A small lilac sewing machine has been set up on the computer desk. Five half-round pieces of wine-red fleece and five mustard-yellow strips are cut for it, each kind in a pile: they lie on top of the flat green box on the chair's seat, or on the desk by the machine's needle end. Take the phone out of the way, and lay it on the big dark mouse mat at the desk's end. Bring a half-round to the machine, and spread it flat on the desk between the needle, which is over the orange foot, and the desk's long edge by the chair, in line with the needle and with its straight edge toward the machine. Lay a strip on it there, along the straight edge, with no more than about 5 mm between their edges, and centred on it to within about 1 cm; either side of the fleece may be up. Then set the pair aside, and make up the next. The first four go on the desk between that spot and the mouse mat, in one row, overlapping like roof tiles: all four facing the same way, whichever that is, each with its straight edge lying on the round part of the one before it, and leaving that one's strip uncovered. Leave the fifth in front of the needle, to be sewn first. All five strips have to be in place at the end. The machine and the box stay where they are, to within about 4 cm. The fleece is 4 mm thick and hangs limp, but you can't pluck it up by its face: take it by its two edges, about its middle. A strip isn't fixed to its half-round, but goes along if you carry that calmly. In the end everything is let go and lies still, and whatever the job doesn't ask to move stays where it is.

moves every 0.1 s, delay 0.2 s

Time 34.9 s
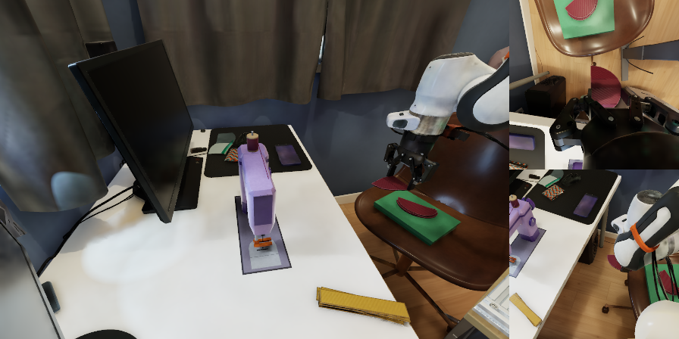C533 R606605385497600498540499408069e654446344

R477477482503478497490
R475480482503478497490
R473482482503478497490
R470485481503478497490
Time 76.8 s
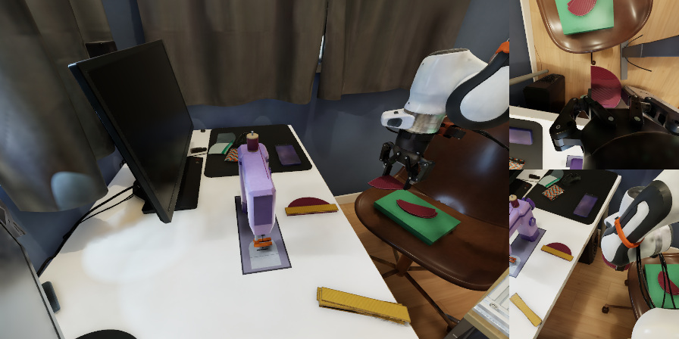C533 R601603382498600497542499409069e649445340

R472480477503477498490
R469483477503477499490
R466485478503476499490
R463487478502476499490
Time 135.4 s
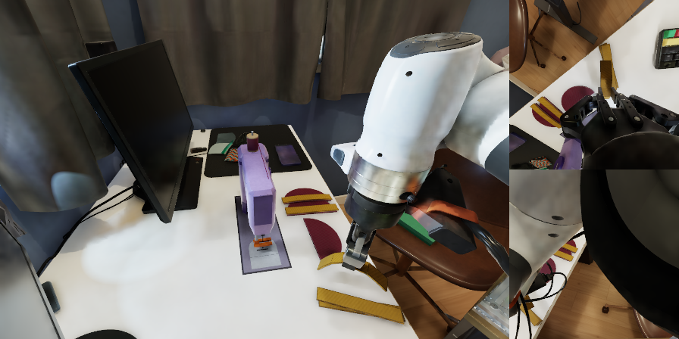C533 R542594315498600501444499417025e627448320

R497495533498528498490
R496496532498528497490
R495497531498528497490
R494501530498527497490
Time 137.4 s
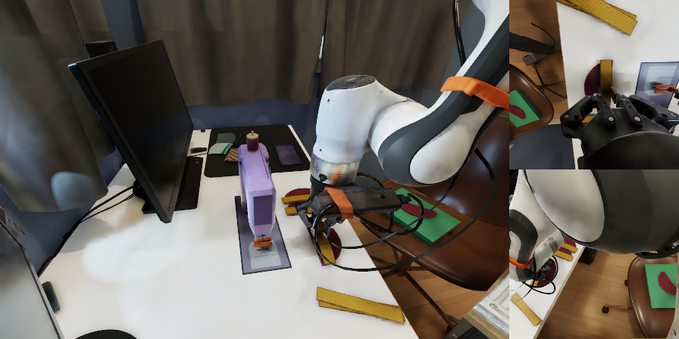C533 R537610341500600500401500487025e613458330

R498508499
R498505499
R498503499
R499501499
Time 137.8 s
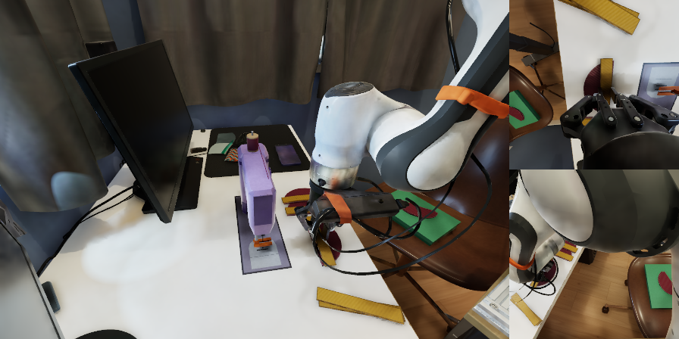C533 R537613341500600500401500487025e612460330

hold
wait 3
R500501500500500500540
R500501500500500500540
R502501500500500500540
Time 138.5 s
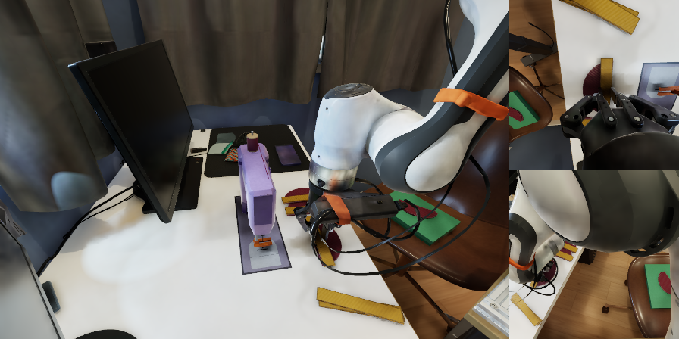C533 R537613341500600500401500487031e611460330

R504501501500500500540
R508502502500500500540
R511503503500500500532
R513504503500500500523
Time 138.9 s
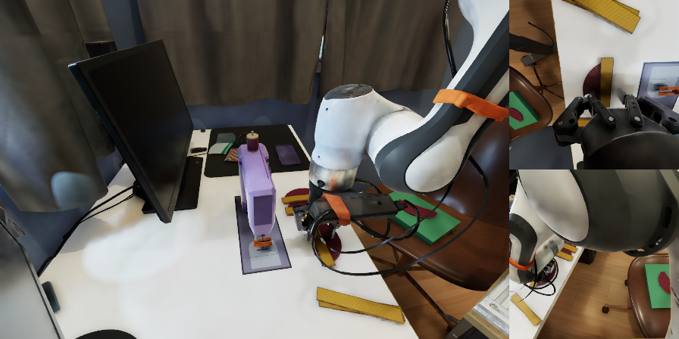C533 R537613342500600500401500487066e611460330

R514505503500500500512
R514505502
R511504501
R509505501
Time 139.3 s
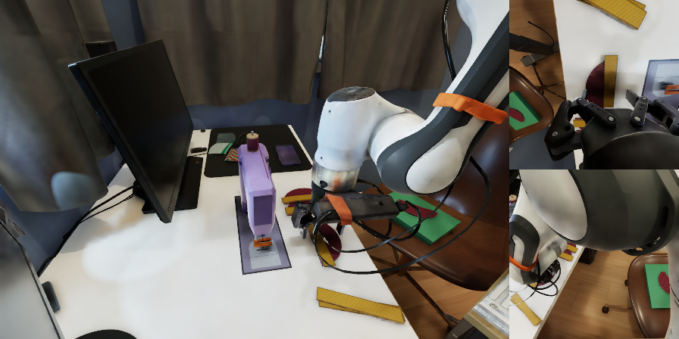C533 R540615343500600501401500489089e611461331

R508506500
R507505500
R507504500
R506502500
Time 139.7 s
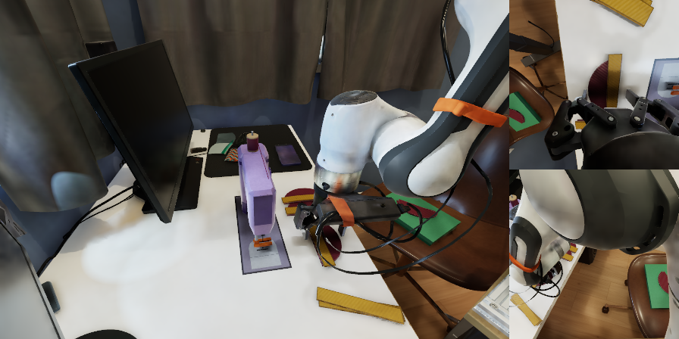C533 R540617343500600500401500489088e611461331

R506500500
R505499500
R505499500
R505499500
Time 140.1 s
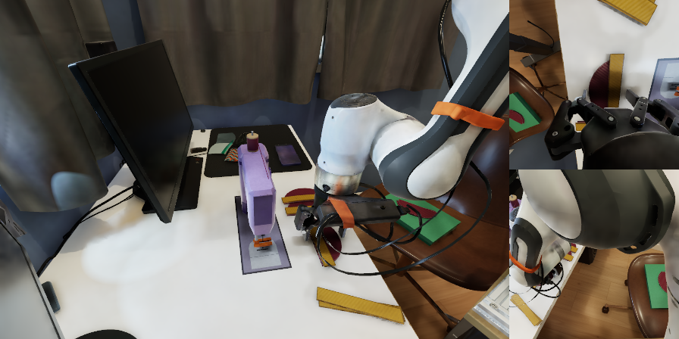C533 R541618343500600500401500489088e610462331

R504498500
R503497501
R502497501
R501496501
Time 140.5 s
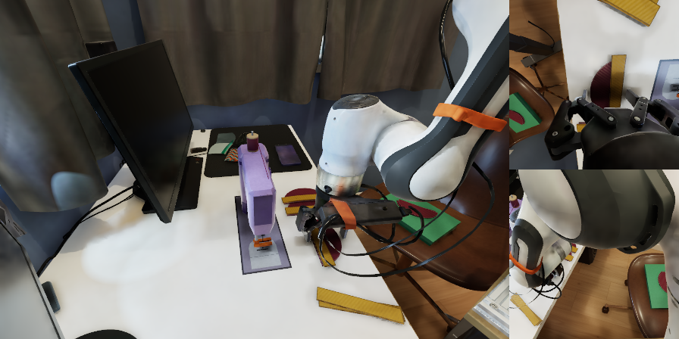C533 R542618343500600500401500489088e610461331

R501497501
R501497501
R501498501
hold
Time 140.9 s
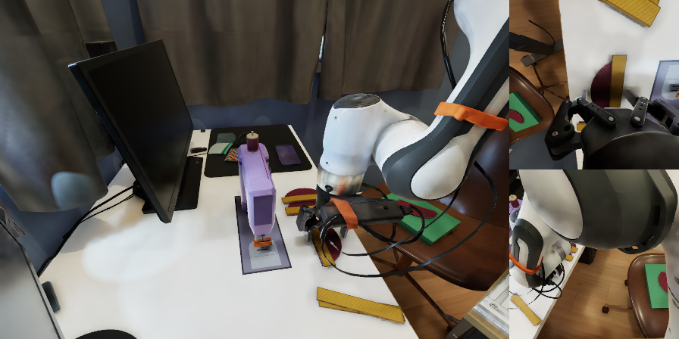C533 R542617343500600500401500488088e610461331

hold
hold
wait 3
R500501499499500499472
R500501499499500499472
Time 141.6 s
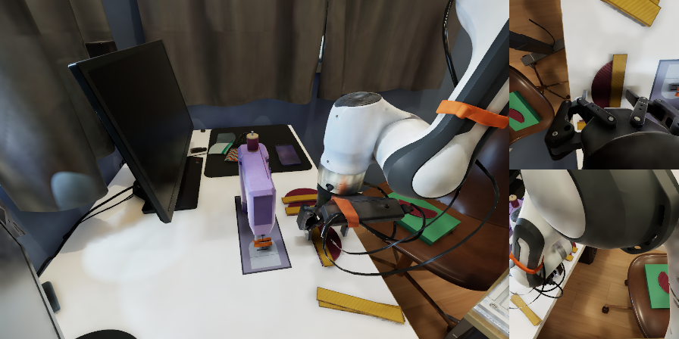C533 R542617343500600501401500487088e611461331

R500501499499500499476
R500501499499500499486
R500501498499500499491
R500501498500500499492
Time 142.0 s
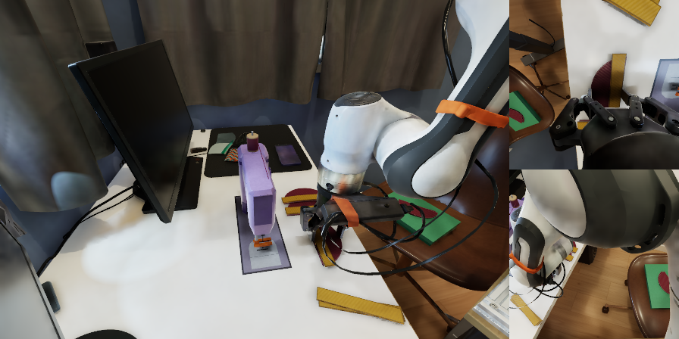C533 R542617344500600500401500488069e611461331

R499501499500500499492
hold
hold
hold
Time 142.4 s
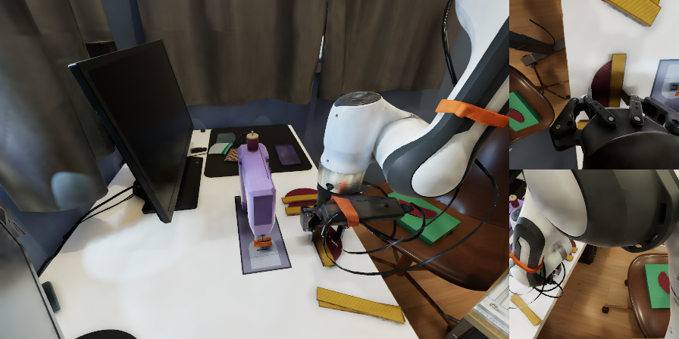C533 R542617343500600500401500487069e611461331

hold
hold
hold
hold
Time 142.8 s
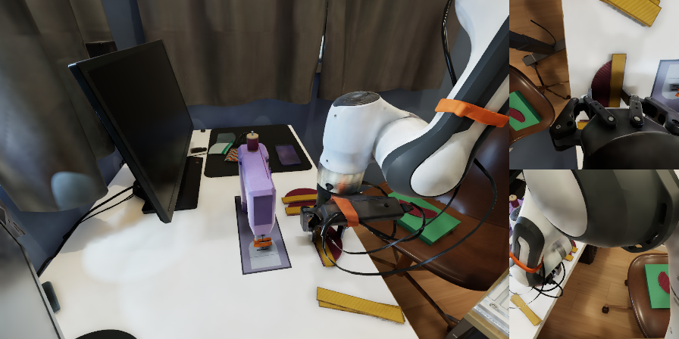C533 R542617343500600500401500487069e611461331

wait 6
R500491501
R500481501
R500466503500498500490
R501451505500496501490
R501446511499488501490
R503447517499481501490
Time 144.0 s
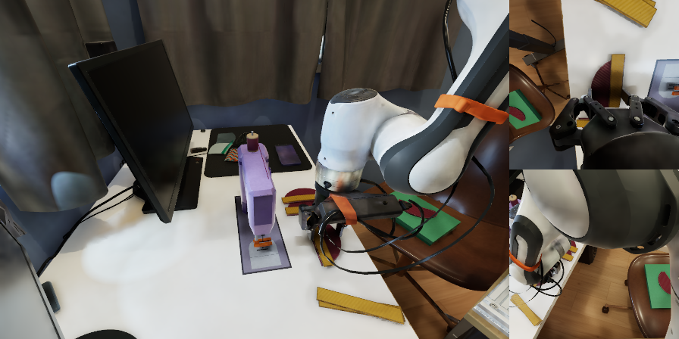C533 R541613344501600501401501486069e613459331

R504458524499476501490
R504469529499474500490
R503480531499474500490
R501486532499473500490
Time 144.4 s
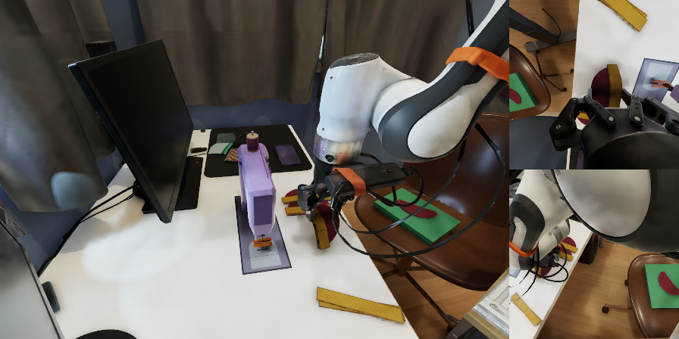C533 R540601351500600501406501466069e620454331

R499489532499473500490
R498491533499472500490
R496493533499472500490
R495495534499472501490
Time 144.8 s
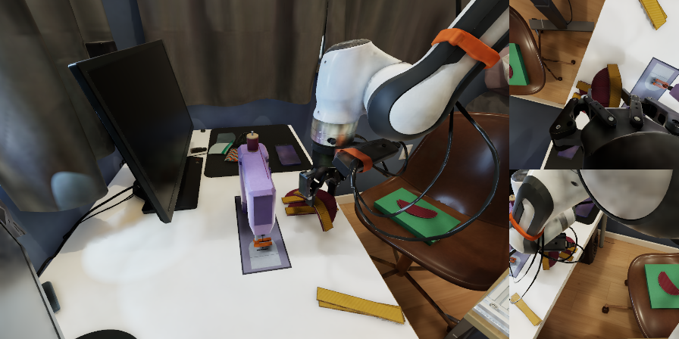C533 R540597362501600501420501440069e622454335

R495497535499471501490
R495497536499471500490
R495497536500471500490
R494496536500471500490
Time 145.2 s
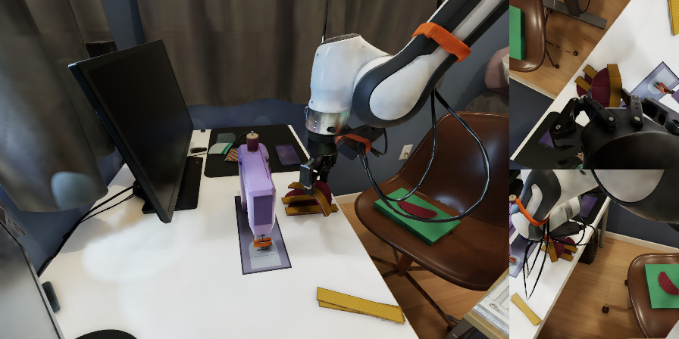C533 R539597371500600500436500423069e622455338

R494496536500472500490
R494495536500472500490
R494496537500471501490
R494498537500471501490
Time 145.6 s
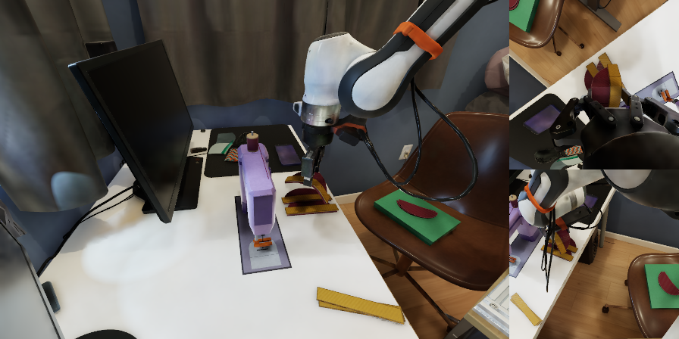C533 R538596381501600500459500409069e622457343

R494505535500471501490
R494511533500471500490
R494522526500473500490
R494528519500475500490
